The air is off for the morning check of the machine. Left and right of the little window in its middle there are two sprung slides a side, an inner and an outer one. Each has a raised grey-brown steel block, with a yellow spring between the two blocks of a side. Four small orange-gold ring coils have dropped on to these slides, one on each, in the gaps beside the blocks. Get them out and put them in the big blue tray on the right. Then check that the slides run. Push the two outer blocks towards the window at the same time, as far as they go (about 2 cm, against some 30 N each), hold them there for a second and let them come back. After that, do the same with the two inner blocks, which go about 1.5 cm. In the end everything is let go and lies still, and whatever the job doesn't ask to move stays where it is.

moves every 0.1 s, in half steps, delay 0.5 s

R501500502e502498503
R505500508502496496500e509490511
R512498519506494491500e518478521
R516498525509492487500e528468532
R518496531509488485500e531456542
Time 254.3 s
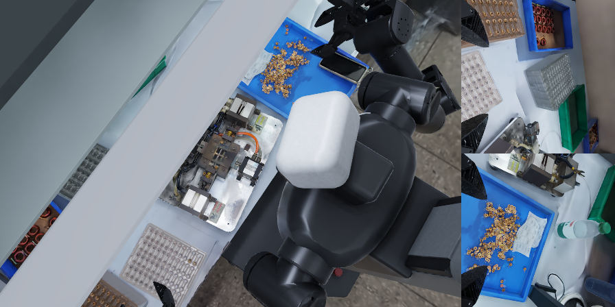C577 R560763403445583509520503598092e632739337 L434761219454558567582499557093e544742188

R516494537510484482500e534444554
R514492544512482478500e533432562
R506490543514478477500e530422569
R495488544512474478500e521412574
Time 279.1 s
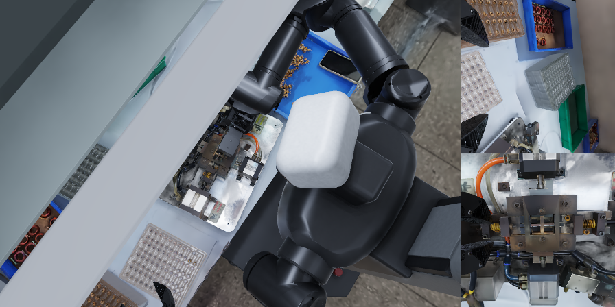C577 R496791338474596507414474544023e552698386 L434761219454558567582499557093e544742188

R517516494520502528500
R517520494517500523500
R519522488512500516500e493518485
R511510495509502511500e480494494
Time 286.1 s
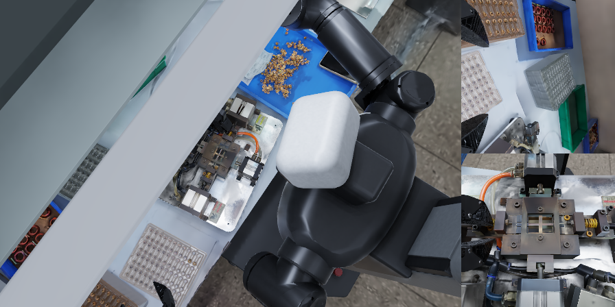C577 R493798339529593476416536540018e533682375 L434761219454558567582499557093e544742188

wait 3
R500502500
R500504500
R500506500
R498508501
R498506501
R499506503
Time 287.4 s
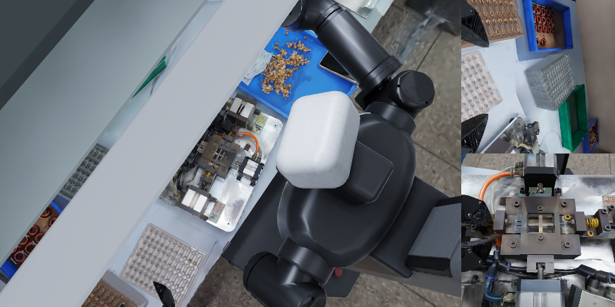C577 R493799339529593476416537540018e534684375 L434761219454558567582499557093e544742188

R496502505
R494502506
R493502504
R493502504
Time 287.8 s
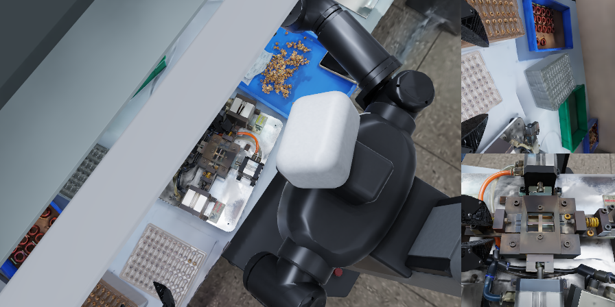C577 R493799339529593476416537539018e534685375 L434761219454558567582499557093e544742188

R493502504
R495502503
R498502504e505516504
R498502504e508516505
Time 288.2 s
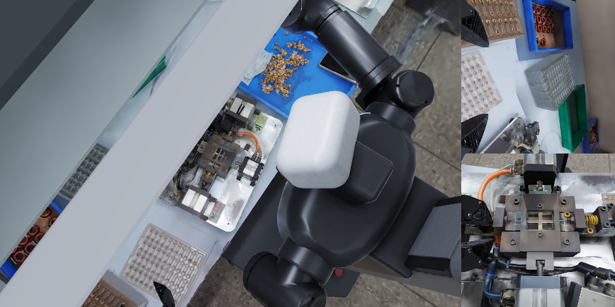C577 R492799340529593475416537540018e534686375 L434761219454558567582499557093e544742188

R498498501
R498496501
R501492502
R501486502
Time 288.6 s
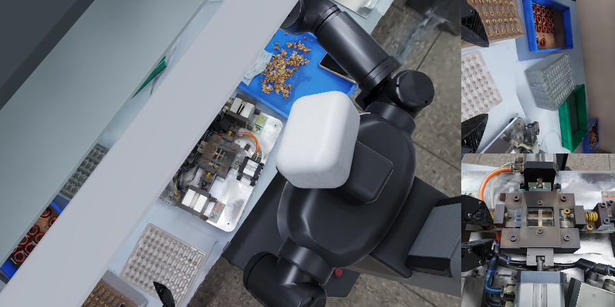C577 R491799340529593476416537540018e533686375 L434761219454558567582499557093e544742188

R501482502506500501500
R503478498511500502500
R505482497512498504500
R506484494512496504500
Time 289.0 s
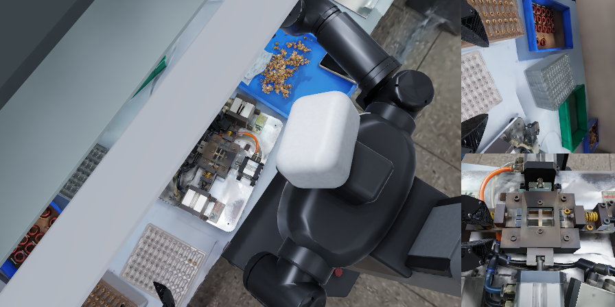C577 R491799340529593476416537540018e534687375 L434761219454558567582499557093e544742188

R501490494507498503500
R496494493e504508502
R494498499e505512504
R500500496
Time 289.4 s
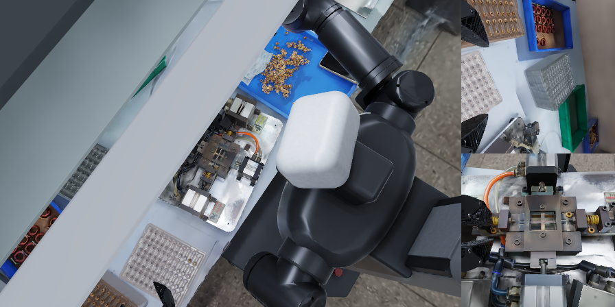C577 R492796341529594480416534542018e534684375 L434761219454558567582499557093e544742188

hold
hold
hold
hold
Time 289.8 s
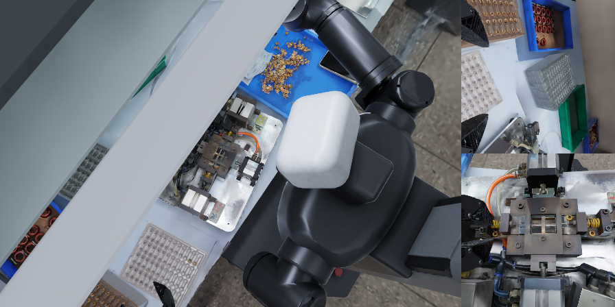C577 R493794340527595485415531542018e534683375 L434761219454558567582499557093e544742188

hold
hold
R500506500502500499500
R500514500503500498500
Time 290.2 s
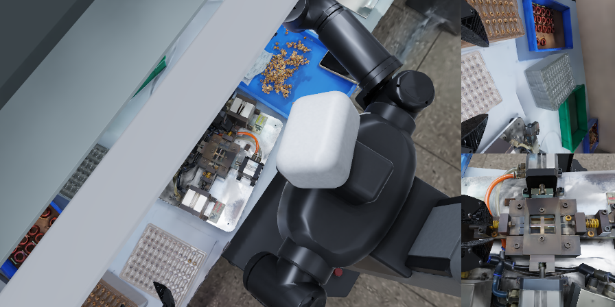C577 R493794340527595484415531542018e534684376 L434761219454558567582499557093e544742188

R499520498505498497500
R501522502
R503518501
R501516502
R500510500
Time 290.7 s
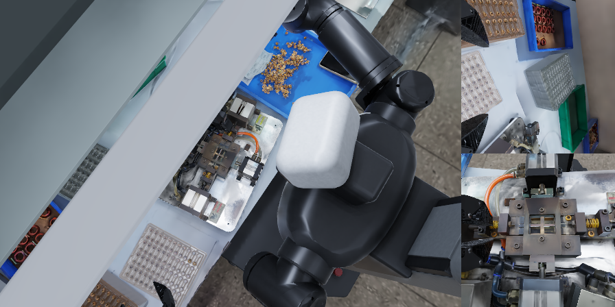C577 R493795340528595485415531542018e534685375 L434761219454558567582499557093e544742188

R499508503
R498506504e504514502
R498504501e505516504
R500502500500502500482
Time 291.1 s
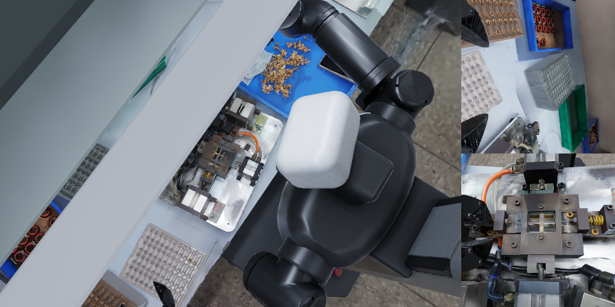C577 R493798339529595487415532542018e532687373 L434761219454558567582499557093e544742188

R502502499500500500482
R498504501501500502488
R503504501500500500492
R503504501500500500492
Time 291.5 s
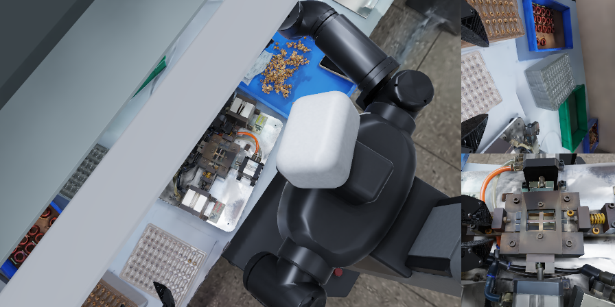C577 R493800340529595487415532542018e532688373 L434761219454558567582499557093e544742188

R503504501500500500492
R502500499
R502496499
R502482499
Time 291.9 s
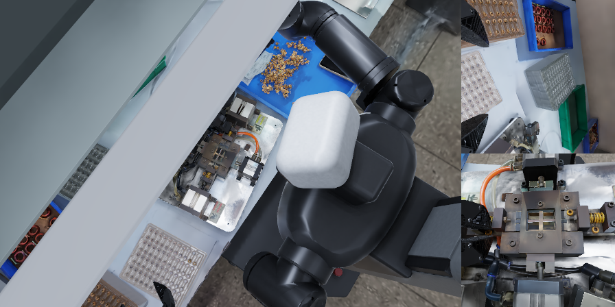C577 R493799340529595487415532542008e533689374 L434761219454558567582499557093e544742188

R502468499
R497464499
R497466499
R499480498
R499490498
R500496500
hold
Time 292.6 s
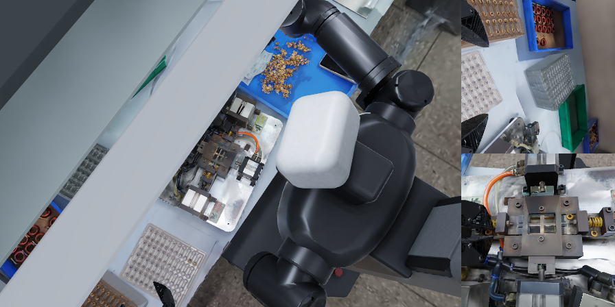C577 R493796340529595487415532542008e533687374 L434761219454558567582499557093e544742188

Re503510501
Re503510501
hold
hold
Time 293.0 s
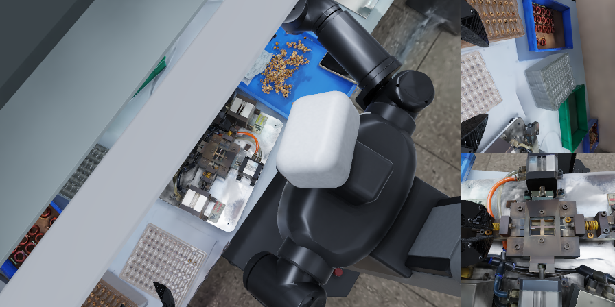C577 R493793339529595487415531542008e534685375 L434761219454558567582499557093e544742188

hold
hold
hold
hold
hold
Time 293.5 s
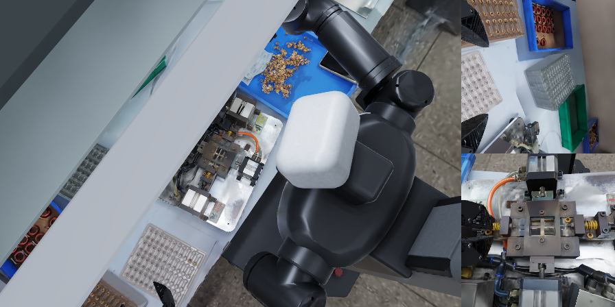C577 R493792340529595487415532542008e534685375 L434761219454558567582499557093e544742188

R502488503
R504476507
R529458524501504502492
R555450538501506502492
R581466553503510501492
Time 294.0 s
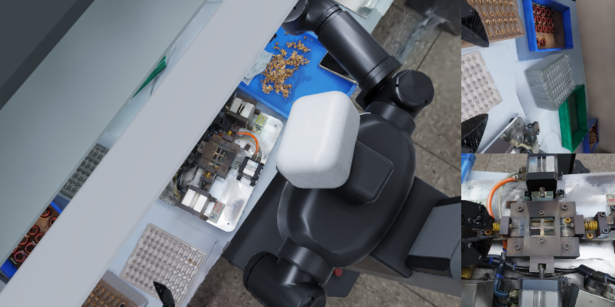C577 R493792339529595487415532542008e534685376 L434761219454558567582499557093e544742188

R600484557506512501492
R616496559506512501492
R618496558504512500492
R617508553506514498492
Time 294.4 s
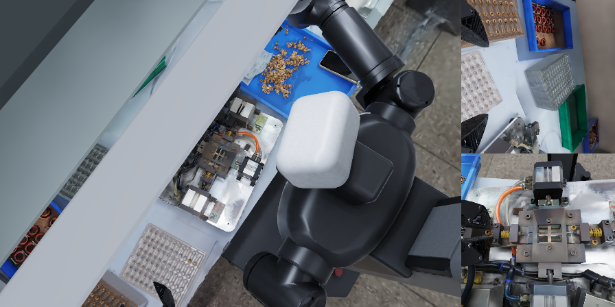C577 R498787342529595487416532544008e539682380 L434761219454558567582499557093e544742188

R617520549507514500492
R612538535504514500492
R607552527504514500492
R598564513506514498492
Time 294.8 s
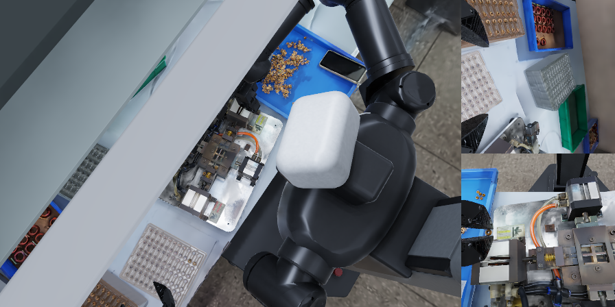C577 R518783354527595487420530552008e558678391 L434761219454558567582499557093e544742188

R592570503505514497492
R579570497503512498492
R571572500502510499492
R552568500502506499492e515520498
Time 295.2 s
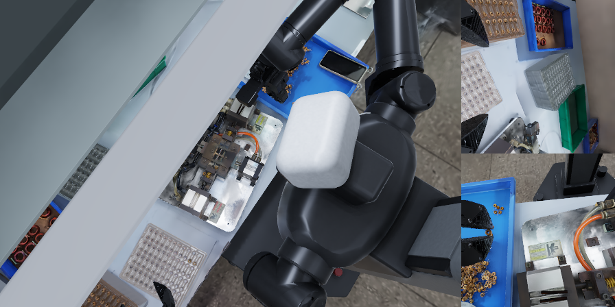C577 R541788363526596489425527561008e579680396 L434761219454558567582499557093e544742188

R541568505501506497492e499520498
R525558506
R520552509
R508538505
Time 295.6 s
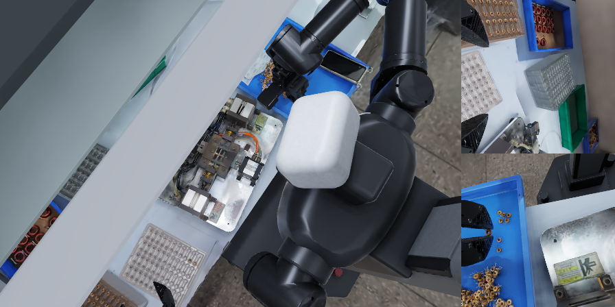C577 R557802365525596490431525568008e590686397 L434761219454558567582499557093e544742188

R505528504
R502516503503500501514
R500508504503500501506
hold
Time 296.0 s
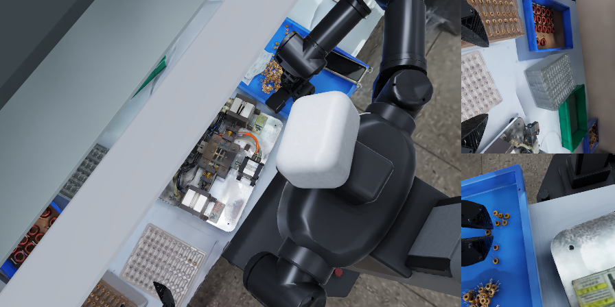C577 R563814365525596489434525570008e592691396 L434761219454558567582499557093e544742188

hold
hold
hold
R497488499
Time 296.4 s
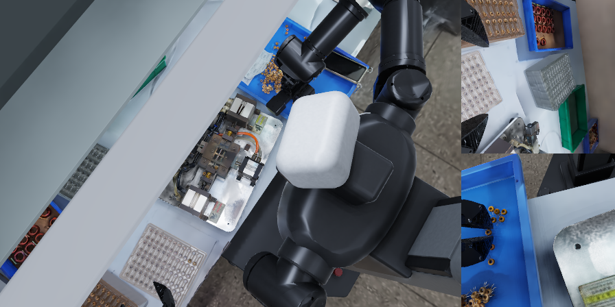C577 R565819366525596490434525571012e590693396 L434761219454558567582499557093e544742188

R496474498
R484442494
R476418492498500504500
R442404492496500512500
R425400491496502512500
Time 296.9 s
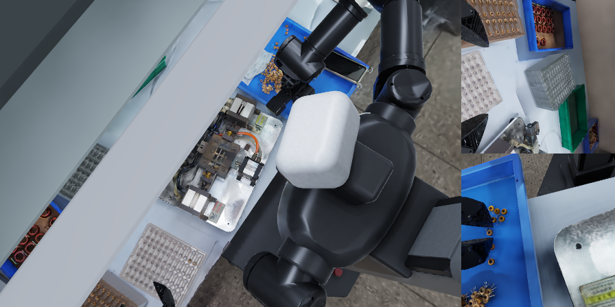C577 R565819366525596490434525571014e590692396 L434761219454558567582499557093e544742188

R406406486495502515500
R399412484496500517500
R397430468496500517500
R394446453496500517500
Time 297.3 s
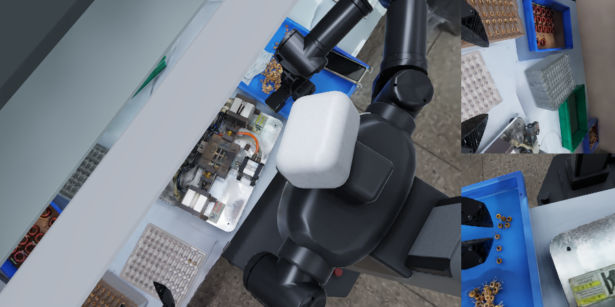C577 R561807364524596489434525571014e592688396 L434761219454558567582499557093e544742188

R397470440495500515500
R402486428496500512500e406496491
R406498420496502512500e399500484
R405500421498502511500
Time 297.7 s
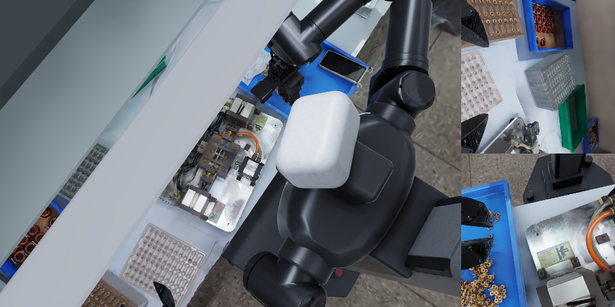C577 R544789361515598485433521571014e590681397 L434761219454558567582499557093e544742188

R407502417498500511500
R405502414496500512500
R406502413496502512500
R407504414496502512500
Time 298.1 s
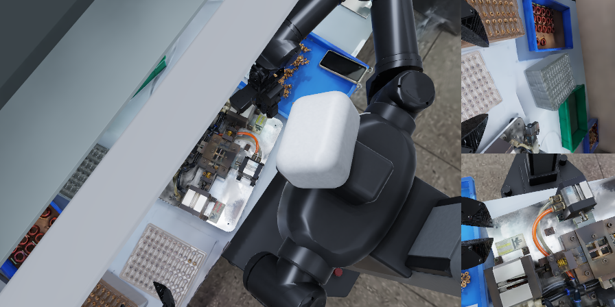C577 R524783347505598482431517571014e573681395 L434761219454558567582499557093e544742188

R420514418498500508500
R430526428502500503500
R453536445506500501500
R469540458506500498500
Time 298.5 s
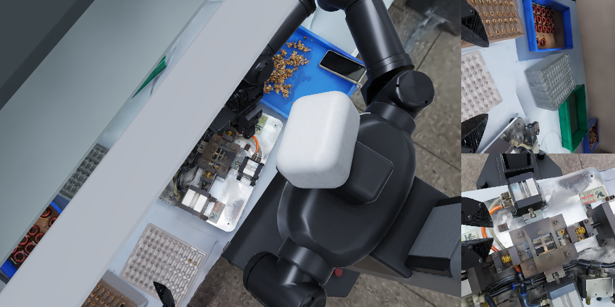C577 R505783330497598480431512571014e554683389 L434761219454558567582499557093e544742188

R488534477507500496500
R494524487
R499514498
R501508502
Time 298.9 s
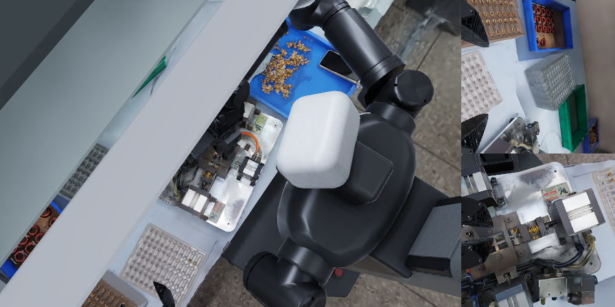C577 R489787315491598480431508572014e539687379 L434761219454558567582499557093e544742188

hold
hold
hold
hold
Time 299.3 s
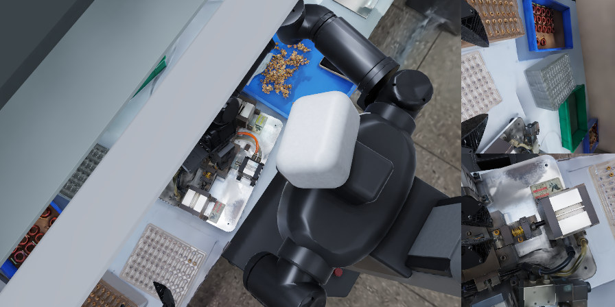C577 R486792310493598483431507572014e532690373 L434761219454558567582499557093e544742188

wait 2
R500508500
R501516497
R503522498
R503524498
R502520496
R504514495
R502508496
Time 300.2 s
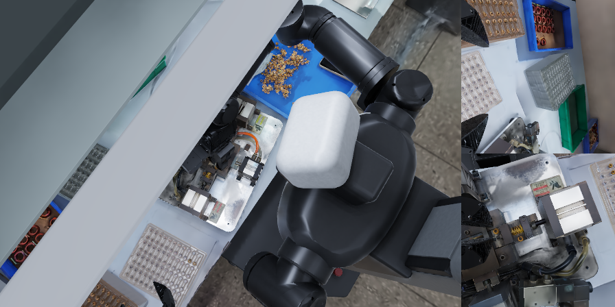C577 R486794310492598484431506572014e532691372 L434761219454558567582499557093e544742188

R503506498
R502504499
R503504501e503516498
R504504500502500499486e504518500
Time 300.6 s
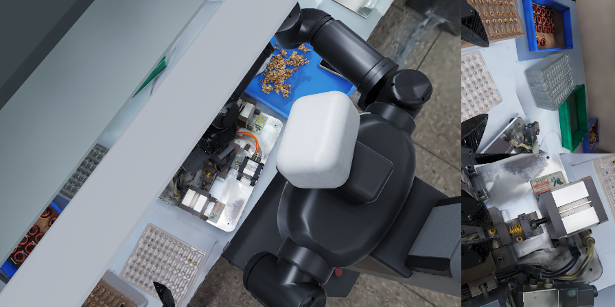C577 R486798310492598484431506572014e532693372 L434761219454558567582499557093e544742188

R504504500499502498486
R501506502500500500491
R502506503500500500493
R502504503502500499493
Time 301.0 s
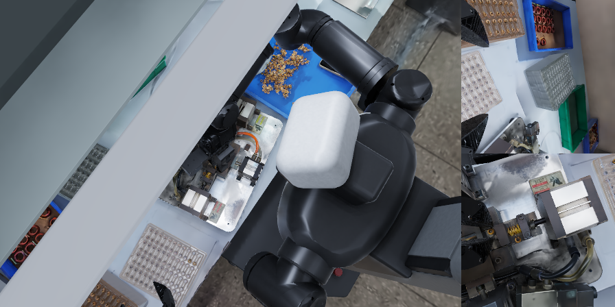C577 R485798309492598484431506572014e532694371 L434761219454558567582499557093e544742188

R502504503502500499493
R502502503
R503498505
R503484508
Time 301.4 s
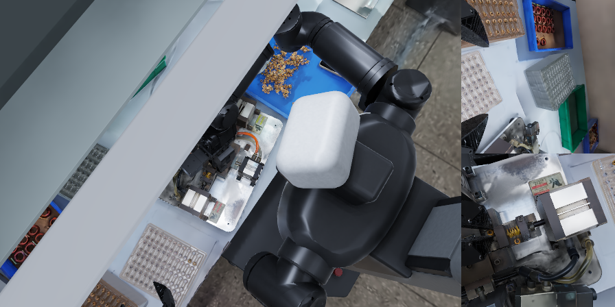C577 R486798309493598483431507572007e532696371 L434761219454558567582499557093e544742188

R504470510
R502462506
R499464506
R499478503
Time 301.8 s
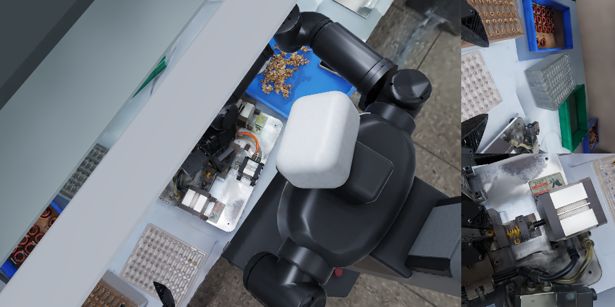C577 R486798309493598484431507572007e532696371 L434761219454558567582499557093e544742188

R499490503
hold
hold
hold
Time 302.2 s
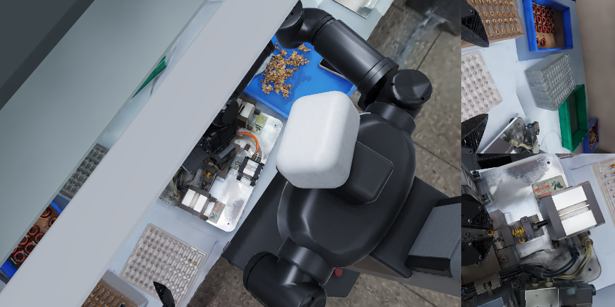C577 R487793310493598484431507572007e533693372 L434761219454558567582499557093e544742188

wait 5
R503492505497500502493
R505484511493500504493
R521470534487500506493
R538460552484500505493
R559470578491500501493
R575482588493498497493
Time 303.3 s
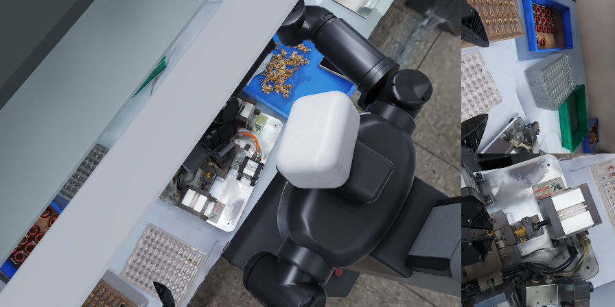C577 R487791311493598484431507572007e534692374 L434761219454558567582499557093e544742188

R588492593498496494493
R592498596500496493493
R590500592500496493493
R588500593500498493493
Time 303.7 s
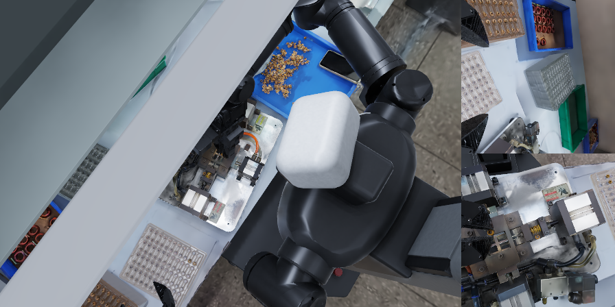C577 R493786319490597476430510571007e547689384 L434761219454558567582499557093e544742188

R586500587500498493493
R585502586500498493493
R585512578500496493493
R587522573502496492493
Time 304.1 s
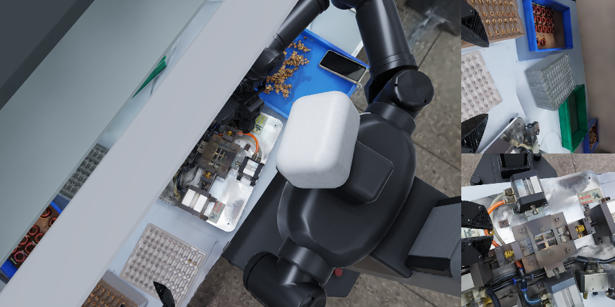C577 R509784338494596474429514569007e568684394 L434761219454558567582499557093e544742188

R588540560501498490493
R587554554499498491493
R584566546501498490493
R582572540501500490493
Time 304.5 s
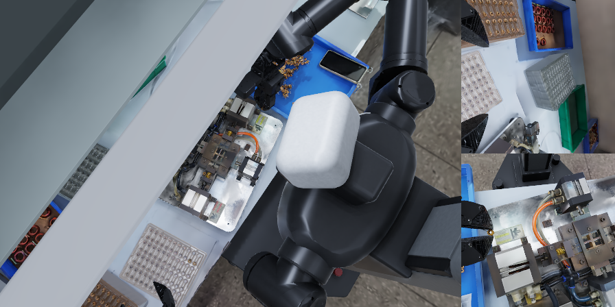C577 R526784357499597475428517567007e590681397 L434761219454558567582499557093e544742188

R573574529499498491493
R568574528501498490493
R551570520500498493493
R539568516
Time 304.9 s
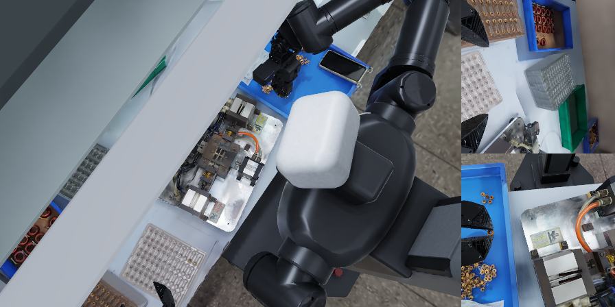C577 R541792370504597476427519565007e606683394 L434761219454558567582499557093e544742188

R526560512500500496493
R520554509
R509538504
R511528502
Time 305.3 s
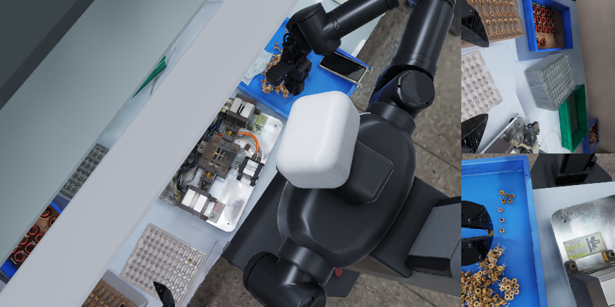C577 R554806376508597477427522564007e610686393 L434761219454558567582499557093e544742188

R507516500501500497514
R506508498501500497511
R503504498500500500509
R503502498
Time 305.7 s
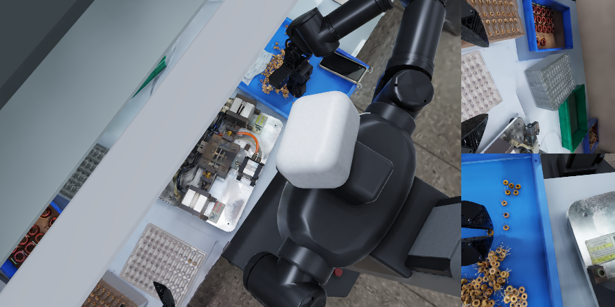C577 R557816379510597477427523564007e606688394 L434761219454558567582499557093e544742188

R504502500
hold
hold
hold
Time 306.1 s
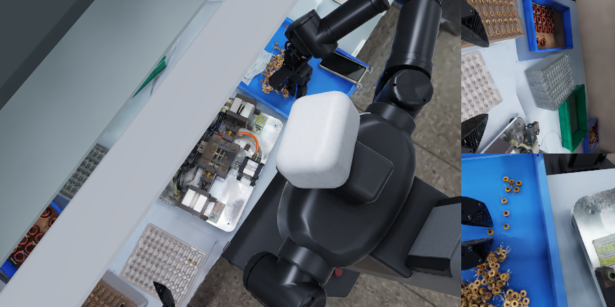C577 R558819379511597477427523565016e604689394 L434761219454558567582499557093e544742188

hold
R499488498
R499476498
R486444490498498501500
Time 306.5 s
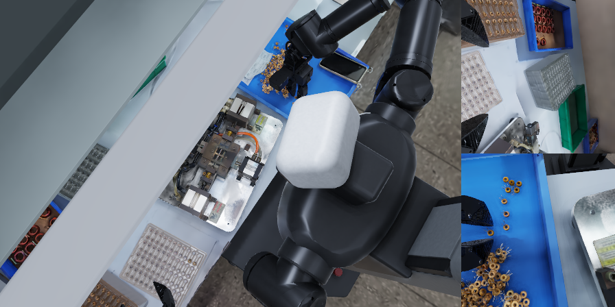C577 R558819379510597477427523565017e604689394 L434761219454558567582499557093e544742188

R476420485
R442406475497496502500
R420404471497492502500
R402408465496490505500
R400414459495490503500
R399428450495490503500
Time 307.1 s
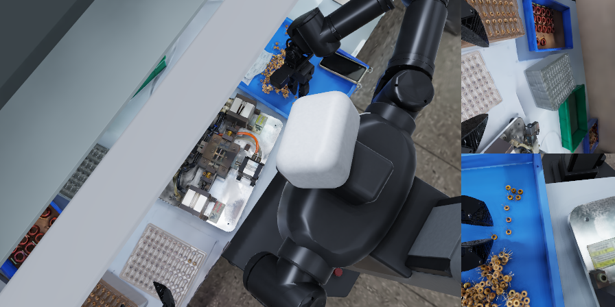C577 R558812378512597477427524564017e606687394 L434761219454558567582499557093e544742188

R397438440495490503500
R400460429497490502500
R398476422498490504500
R406492413495490503500
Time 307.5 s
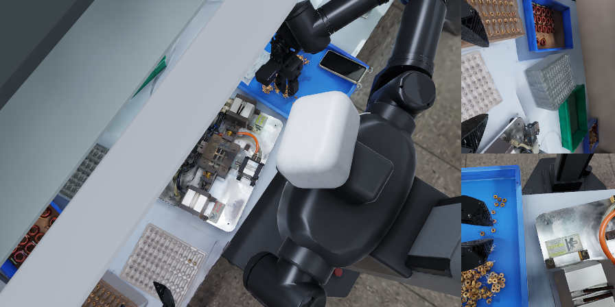C577 R544794371512596474425526560017e601683395 L434761219454558567582499557093e544742188

R410498410494492502500
R410500408496492500500
R409500406496492500500
R409500406494492502500
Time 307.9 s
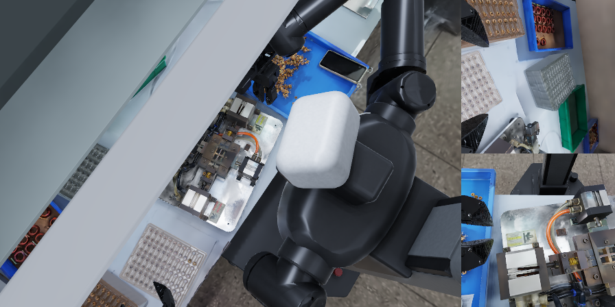C577 R524784358513595472421527555017e581679396 L434761219454558567582499557093e544742188

R410500408495492503500
R412500407497492502500
R412500407496492500500
R425514415496494500500
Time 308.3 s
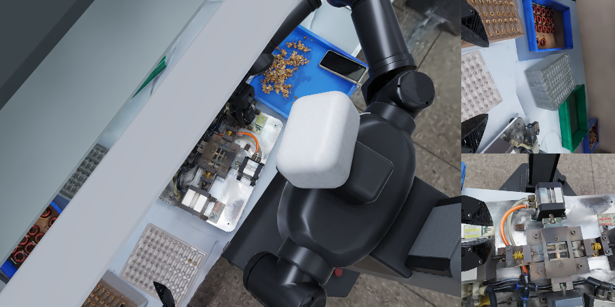C577 R506784340514594469417529549017e558682391 L434761219454558567582499557093e544742188

R434528423497494499500
R461540442
R476544458503498498500e469542448
R489536479
